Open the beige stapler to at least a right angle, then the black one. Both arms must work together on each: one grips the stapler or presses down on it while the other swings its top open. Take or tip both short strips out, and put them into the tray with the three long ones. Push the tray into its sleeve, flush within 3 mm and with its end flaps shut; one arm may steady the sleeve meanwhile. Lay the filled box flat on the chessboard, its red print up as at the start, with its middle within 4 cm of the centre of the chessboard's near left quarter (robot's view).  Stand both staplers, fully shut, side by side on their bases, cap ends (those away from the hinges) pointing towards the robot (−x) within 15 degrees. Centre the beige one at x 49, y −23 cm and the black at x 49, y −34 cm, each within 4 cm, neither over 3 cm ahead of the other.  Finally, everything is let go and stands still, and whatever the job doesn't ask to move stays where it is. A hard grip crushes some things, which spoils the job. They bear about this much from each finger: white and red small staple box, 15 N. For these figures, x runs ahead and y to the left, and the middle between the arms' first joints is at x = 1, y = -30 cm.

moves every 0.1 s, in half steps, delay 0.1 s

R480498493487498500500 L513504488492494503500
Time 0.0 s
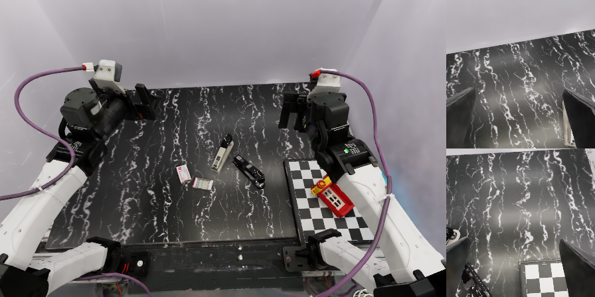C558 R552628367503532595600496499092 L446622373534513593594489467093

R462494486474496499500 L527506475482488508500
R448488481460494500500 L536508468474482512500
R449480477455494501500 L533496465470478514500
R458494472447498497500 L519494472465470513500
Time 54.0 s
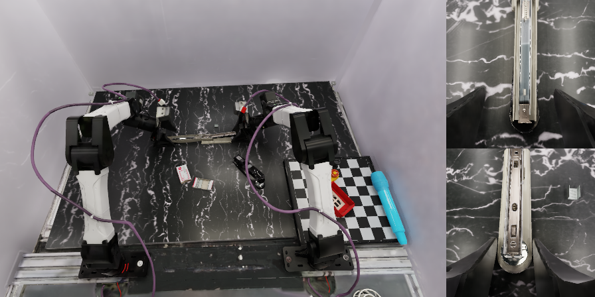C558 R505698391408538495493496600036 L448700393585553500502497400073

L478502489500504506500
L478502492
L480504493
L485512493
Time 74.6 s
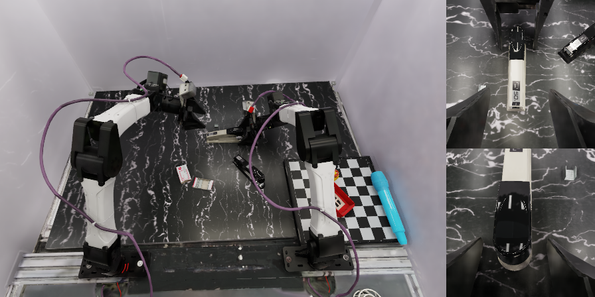C558 R511699391408538497495496600066 L481672393594534498499497400062

hold
hold
hold
hold
R502498501500500500460
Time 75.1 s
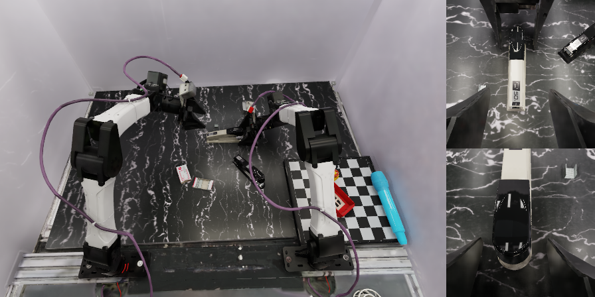C558 R512699391408539497495496600066 L481672393594534498499497400062

R500498500500500500460
R500498500500500500460
R500498500500500500465
R500498500500500500466
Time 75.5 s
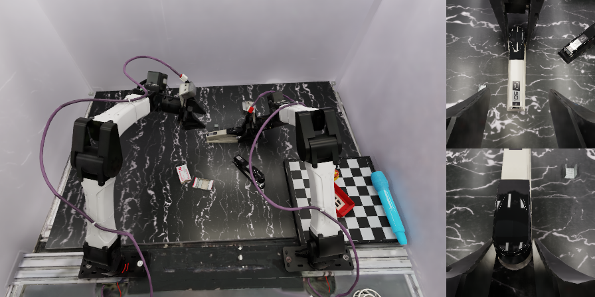C558 R512699391408539497495496600036 L481672393594534498499497400062

R500498500500500500465
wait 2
R500488500
R500478500
R500460500
R500444500
R500426503
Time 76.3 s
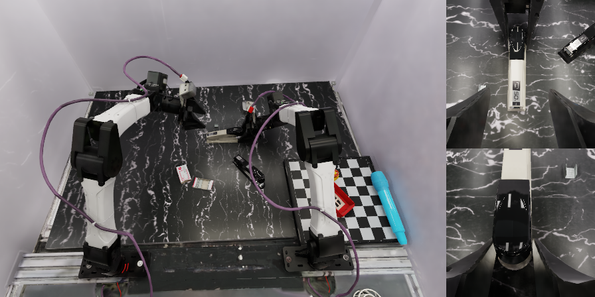C558 R512699391408539496495498600036 L481672393594534498499497400062

R499412504
R498416506506500502490
R496420507509498505490
R494422510512498508490
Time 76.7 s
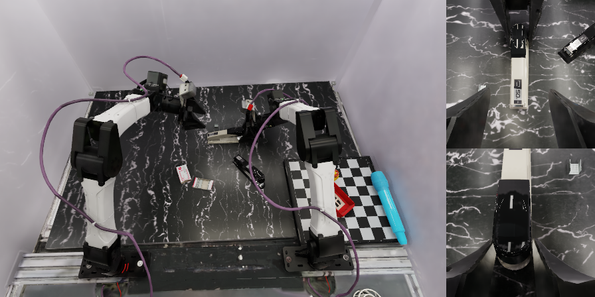C558 R512697390409542495496504600036 L481672393594534498499497400062

R492424512513498509490
R490424512516498509490
R490424512518498510490
R490428512518498510490
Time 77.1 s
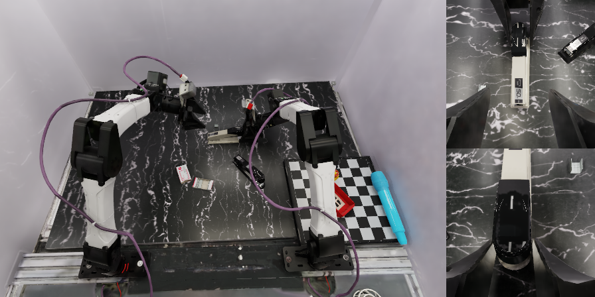C558 R513695390410542495496503600036 L481672393594534498499497400062

R492442512513498509490
R493466508508498509490
R493492502502498507490
R494508495498498506490
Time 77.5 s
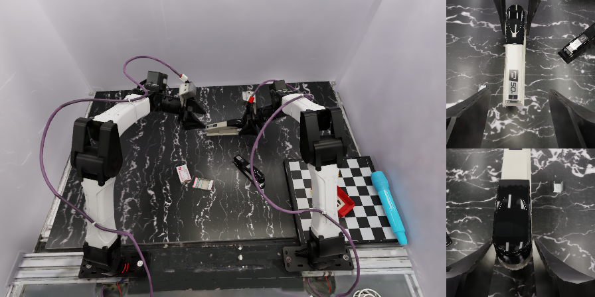C558 R512687392409541498496495600036 L481672393594534498499497400062

R494510495
R498512496
R500514494
R501516493
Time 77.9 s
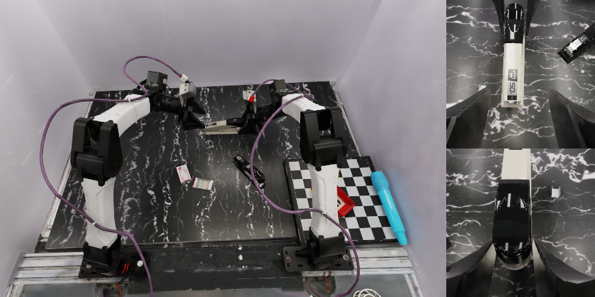C558 R511686392408539498495494600036 L481672393594534498499497400062

R501516493
R502516494
R503512497
R501510498
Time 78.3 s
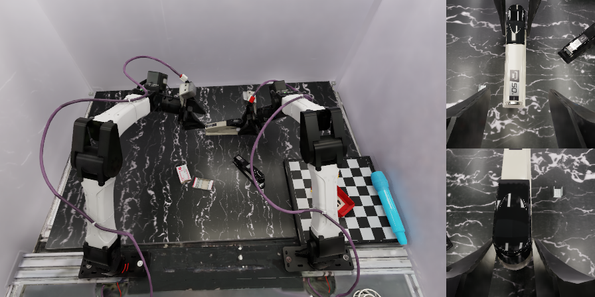C558 R511687392408538497495495600036 L481672393594534498499497400062

R500510497
R479510500496508499490 L479498482500494503500
R456508505497516497490 L460496463499490504500
R443504511498528499490 L439490445501480508500
R431480528507536498490 L427464447508470512500
R440454548518538497490 L429446466515466513500
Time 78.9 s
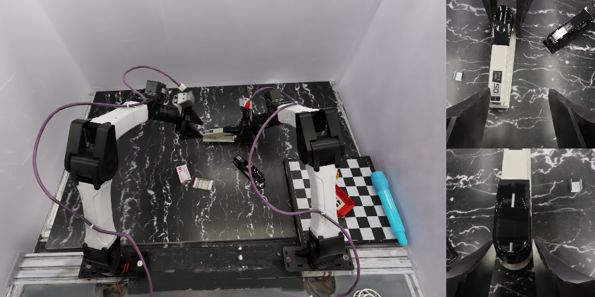C558 R505696386408539498501508600036 L476677382593538499504488401062

R444434571525548498490 L431444473517460514500
R448430582528556498490 L430460471513454519500
R461438572524550497490 L443482477507460517500
R458440570524554497490 L436482476503456518500
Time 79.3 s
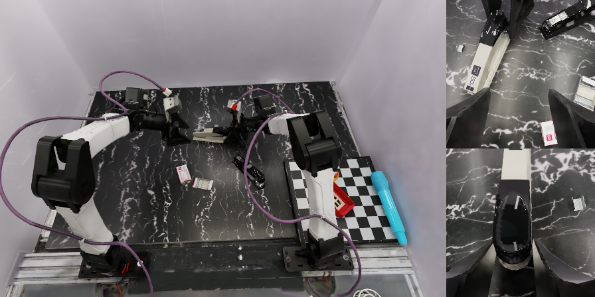C558 R496695389410541513517507598036 L467672374588544516521493402062

R456440570524560497490 L432478478503450518500
R471440565525552498490 L442488482501458517500
R468434565527556499490 L437482475501454517500
R469430566527562499490 L432480478500452518500
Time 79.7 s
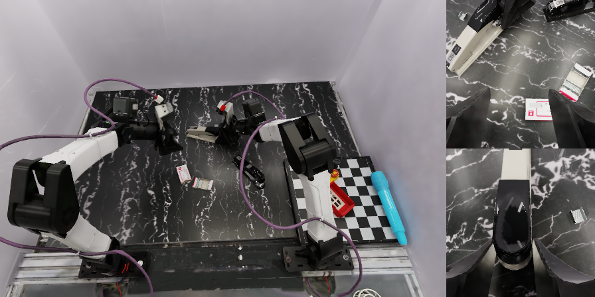C558 R488696390414545525531507595036 L460669368581550529537495407062

R468430565527572499490 L418492461493444520500
R468430562527576499490 L413488454492440522500
R471432555526578501490 L411490450489438522500
R481432552526582501490 L408498444485436521500
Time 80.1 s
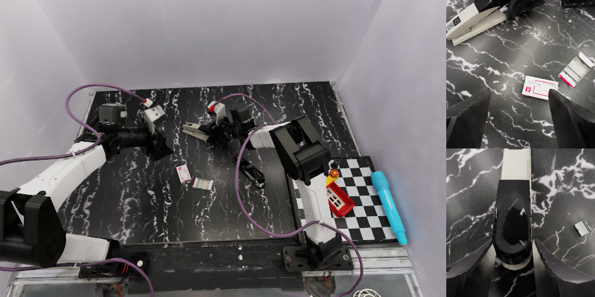C558 R479696391423547544551503586036 L452666360569557545557497418062

R492432549524584502490 L405506442480434520500
R499432544524586502490 L402510439479434519500
R511432546524572502490 L423512458481448516500
R517434541523572504490 L423514455481450513500
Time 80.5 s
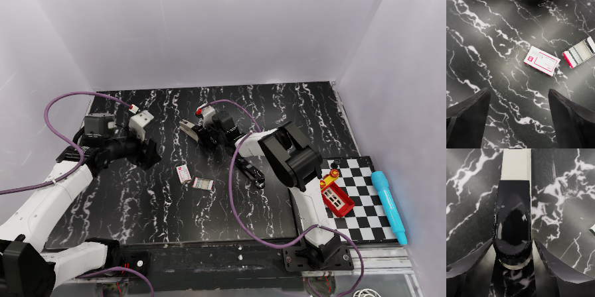C558 R472696390438549561570500572036 L442664351551565556575497434062

R520434535523572504490 L421516451481450513500
R522434535523566504490 L429514454484456513500
R522432530523566504490 L424510448485458511500
R516432522523566504490 L421512445485458511500
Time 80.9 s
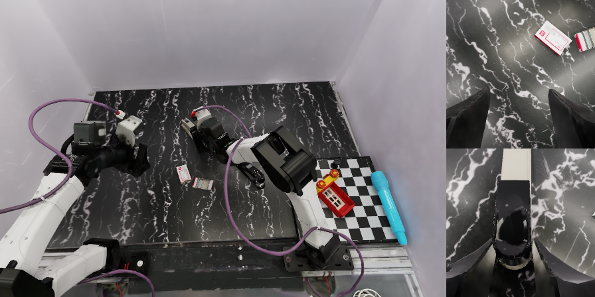C558 R471697389451549572582497558036 L434664345539571559586496449062

R516432522523564504490 L424516445484460510500
R512434513521570503490 L428518443488466508500
R512436508521576503490 L435520447491474508500
R502442501523580504490 L452520461492482506500
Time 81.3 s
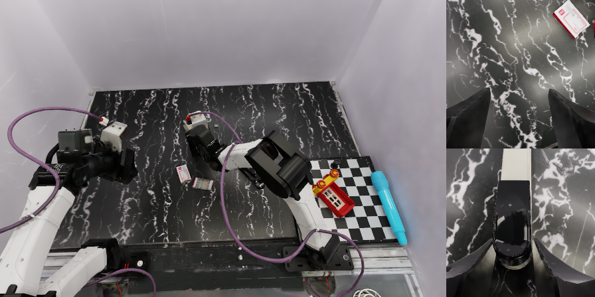C558 R469696386466550579590495542036 L425664337528575560593495463062

R496450499524578502490 L470516477495490506500
R503456508524566502490 L487510491496498505500
R523472520524554502490 L491508498
R538478533524546502490 L490508499
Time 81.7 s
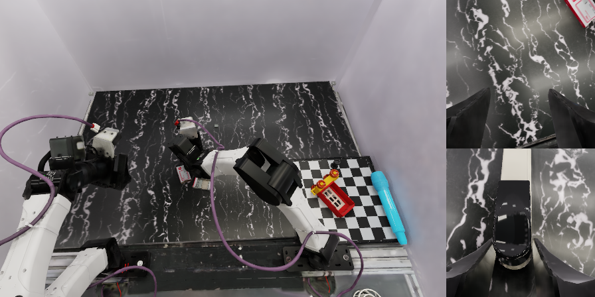C558 R462697380480550584596494526036 L422665334525576560594495467062

R541478541526540501490 L490506502
R540482540524536500490 L493504502
R537486537523532498490 L496504502
R537490534521530497490 L496502502
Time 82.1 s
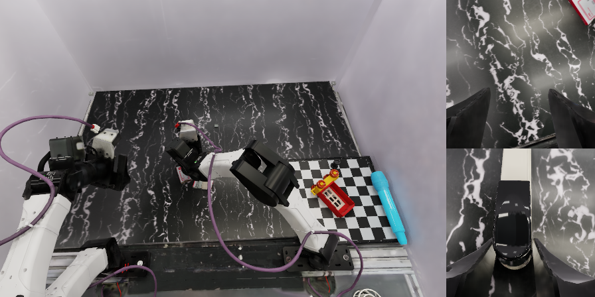C558 R462698381483548586598496521036 L421666334525577559594495467062

R535494533520528496490 L497500503
R536494531520526496490 L496500505
R536496529518526494490 L496498505
R537500527515526495490 L496498505
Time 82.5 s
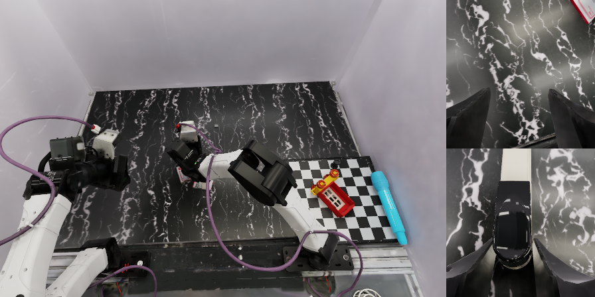C558 R462699382484546587598497520036 L421666334525577559594496467062

R539500525515526495490 L497496503
R539500525517526493490 L497496503
R539500525517526493490
R539500523514524493490
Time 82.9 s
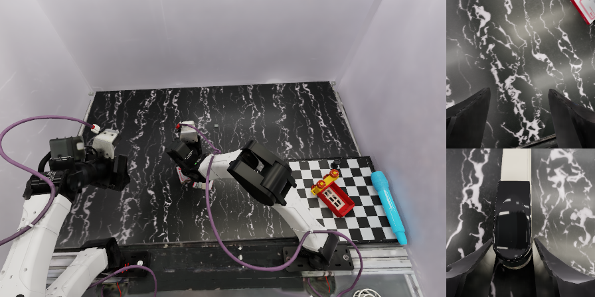C558 R462699383484545588598497519036 L421666334524577559594496467062

R540500521514524493490
R540500521512524492490
R540500521512524492490
R538500517511522491490
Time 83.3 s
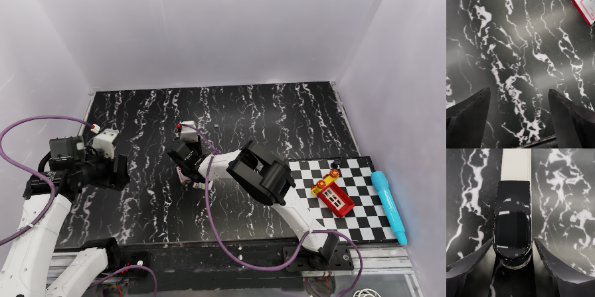C558 R462699384485543589598497518036 L421666334524577560594496467062

R537500516509520489490
R536500513508518491490
R531500510505516491490
R528500508504512493490
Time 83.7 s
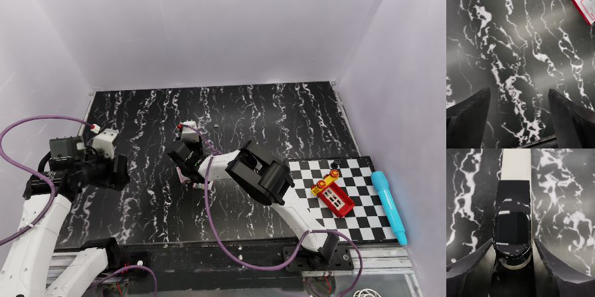C558 R464699385490541591599496513036 L421666334524577560594496467062

R522500505504510493490
R516500503501506493490
R508500499
hold
